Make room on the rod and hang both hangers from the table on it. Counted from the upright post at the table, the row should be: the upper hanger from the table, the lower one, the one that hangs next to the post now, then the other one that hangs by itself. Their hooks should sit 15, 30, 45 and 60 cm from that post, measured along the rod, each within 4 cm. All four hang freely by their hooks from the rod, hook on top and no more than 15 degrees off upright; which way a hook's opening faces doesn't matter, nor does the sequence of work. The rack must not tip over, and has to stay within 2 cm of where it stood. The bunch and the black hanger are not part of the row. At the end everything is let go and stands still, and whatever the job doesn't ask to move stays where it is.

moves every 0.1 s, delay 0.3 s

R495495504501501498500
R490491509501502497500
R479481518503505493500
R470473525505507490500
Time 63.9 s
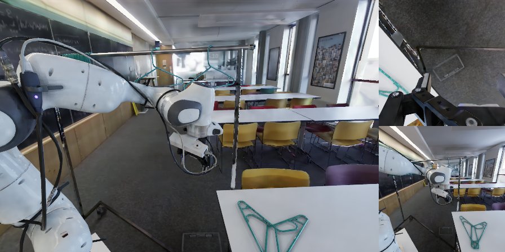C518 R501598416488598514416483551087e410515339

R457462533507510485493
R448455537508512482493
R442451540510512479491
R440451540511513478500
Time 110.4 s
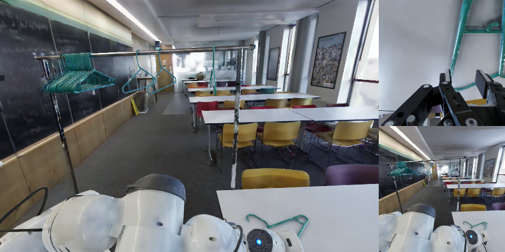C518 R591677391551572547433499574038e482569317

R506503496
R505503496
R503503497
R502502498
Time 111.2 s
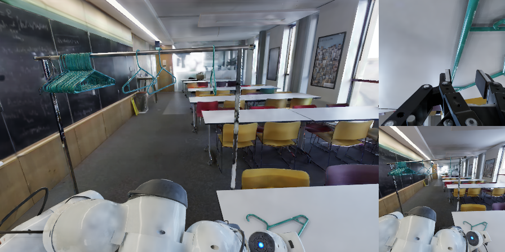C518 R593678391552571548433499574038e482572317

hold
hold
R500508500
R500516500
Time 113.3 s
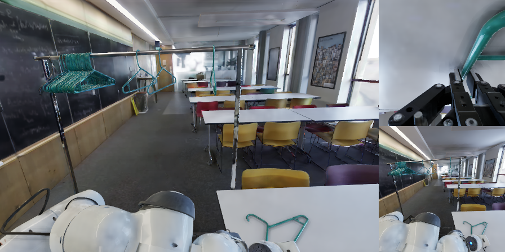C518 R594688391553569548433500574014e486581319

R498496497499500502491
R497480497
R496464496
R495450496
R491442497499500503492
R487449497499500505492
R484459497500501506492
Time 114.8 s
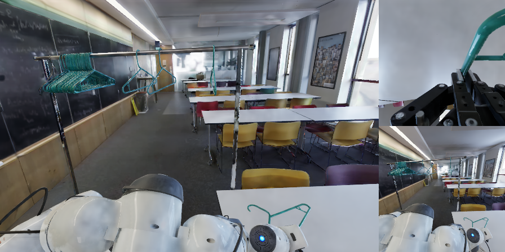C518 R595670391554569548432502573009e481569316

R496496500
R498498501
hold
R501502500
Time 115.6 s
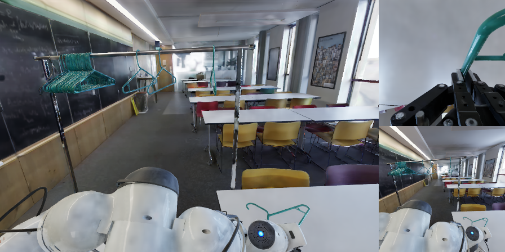C518 R592668390552571547433499574009e479565316

R503501501
R503501501
R503501501
R503501501
R503501501
R502501501
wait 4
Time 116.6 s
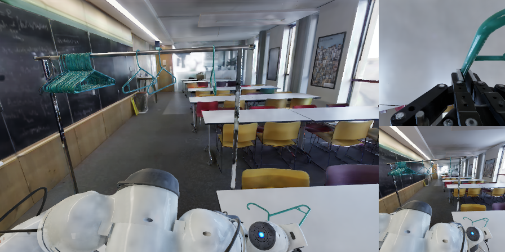C518 R592668390552571548433499575009e479565316

hold
R494497504500499502492
R487494508500499504492
R474488516500498509492
R461483520501499513492
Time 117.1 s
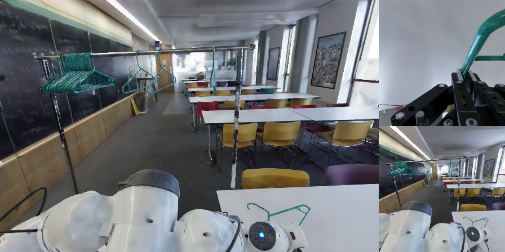C518 R592668390552571548433499574009e479565316

R444475526501499519492
R430470530501499523492
R417465534500499527492
R408463536499498529492
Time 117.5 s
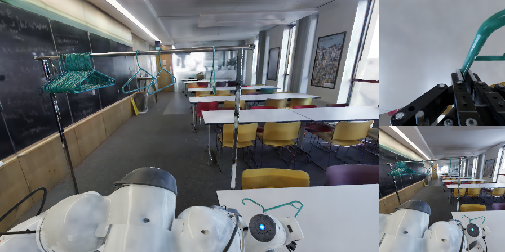C518 R588666397545573551431493572009e478563315

R405463537498498530492
R405465537498499530492
R409465539499500530492
R412464540500500529492
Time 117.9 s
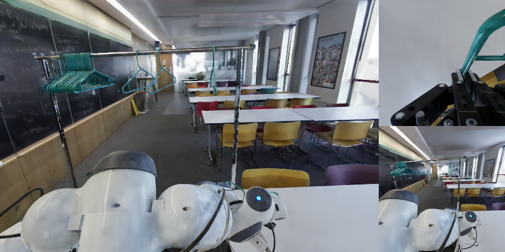C518 R567654411523580556432473568009e471553313

R418462543501500527492
R423460545502501526492
R429457548504502525492
R434455550505503524492
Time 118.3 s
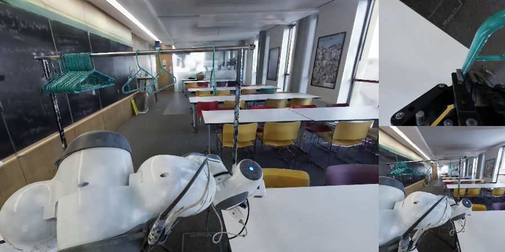C518 R542641427497581559439452563009e464545314

R440452552507503522492
R444449555508504521492
R449447559510505520492
R452445563512505519492
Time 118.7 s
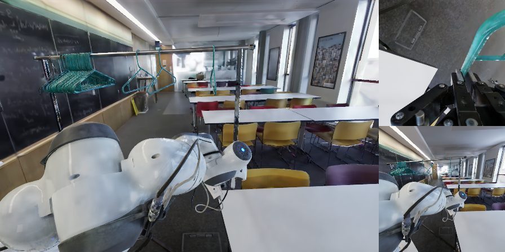C518 R523627442479575563450436559009e462542315

R458442566513506518492
R465440568515508516492
R472437570516509515492
R476435571517510514492
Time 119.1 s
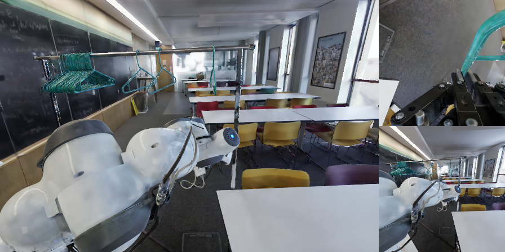C518 R505607462467561572465421551009e463541318

R480434572517510513492
R482433572517510513492
R482433572517510513492
R483433573517510513492
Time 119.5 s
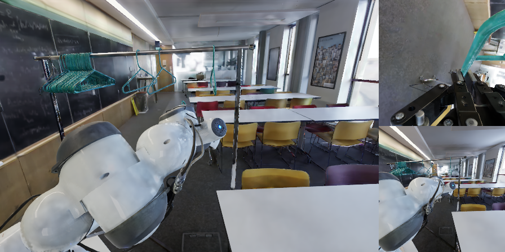C518 R496589480465546582476411540009e467543322

R484433572517510513492
R485433571517510513492
R488432560514509511492
R491431549512507510492
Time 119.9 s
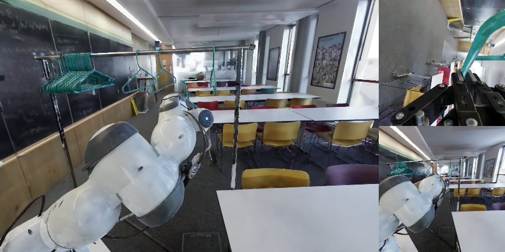C518 R488565504470524592488403521009e474547334

R496428532507505508492
R501425520504505507492
R504428509501504505492
R501432504498503503492
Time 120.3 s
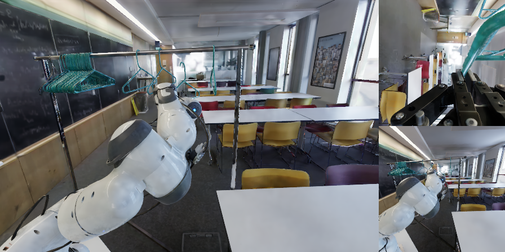C518 R482544521474507596497400506009e478549349

R497449493496502502492
R495465484495502501492
R494486473495502501492
R494502465494502502492
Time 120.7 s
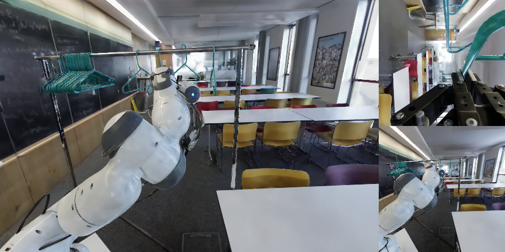C518 R482521523476499597501400500009e473544353

R495516466494501502492
R495524469494501502492
R497530480495500502492
R499531488496500503492
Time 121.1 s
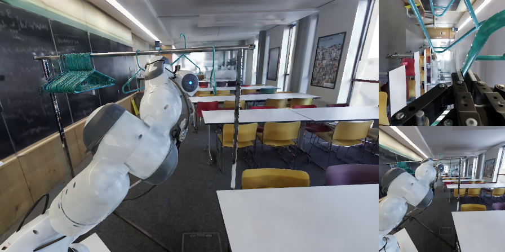C518 R482511516477499597500400499009e469539347

R501531494497499503492
R502530497498500503492
R505530498
R506529499
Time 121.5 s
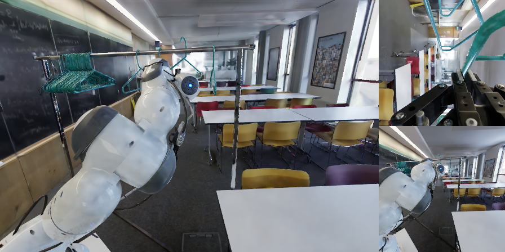C518 R482516510478503597500400503009e468539340

R505523499
R502516500
R500511501
R500510502
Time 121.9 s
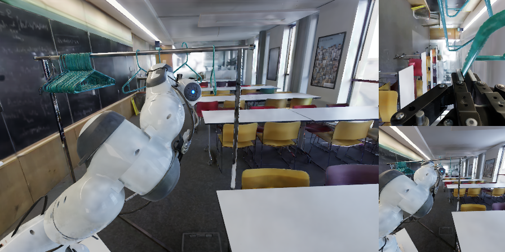C518 R484522509477503597502400503009e471541339

R500509502
R500509502
R500508502
R500506502
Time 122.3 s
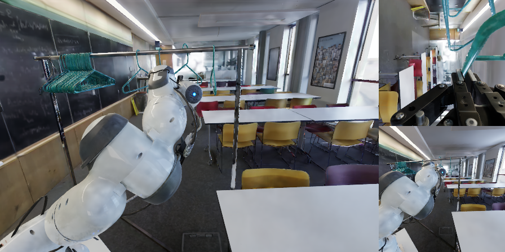C518 R484524508476503597502400503009e472542338

R501504501
hold
hold
hold
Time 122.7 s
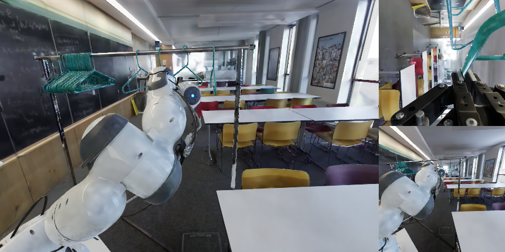C518 R484526509478503597503400504009e472542338

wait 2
R500499501500500500530
R500499501500500500530
R500499501500500500528
R500499501500500500518
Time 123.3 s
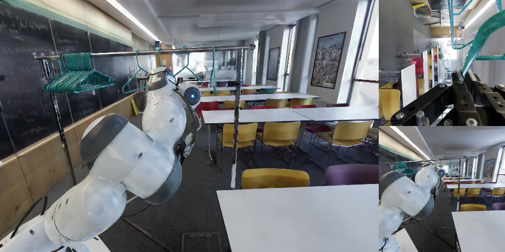C518 R484526509478504597503400504009e472542338

R500499501500500500509
hold
hold
hold
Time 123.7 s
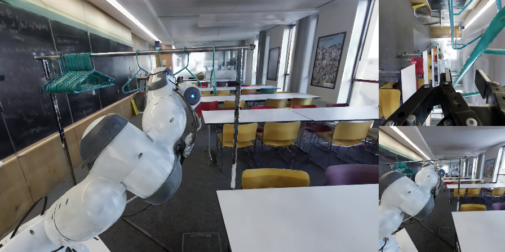C518 R484526509478504597503400504037e472542338

hold
hold
hold
hold
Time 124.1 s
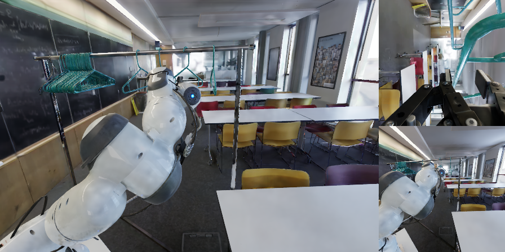C518 R484526509478503597503400504038e472542338

R505501493
R509501487
R517502474
R522502462
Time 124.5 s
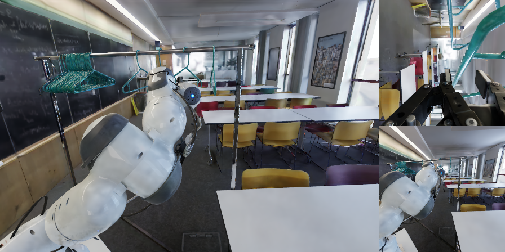C518 R484526509478503597503400504038e472542338

R516508447
R507513437500496500500
R495521425500496500500
R487526417501495500500
